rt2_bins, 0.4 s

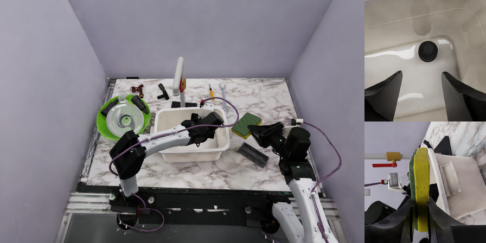R 273 -195 257, 85 44 -28, -14 -32 -94, 13. L 325 4 140, 76 -6 -64, -9 -100 -1, 60. Camera -162 30 974, 53 8 -85, 10 -99 -3

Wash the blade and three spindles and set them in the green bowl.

0 128 128 128 128 128 128 255 134 124 118 128 131 127 85
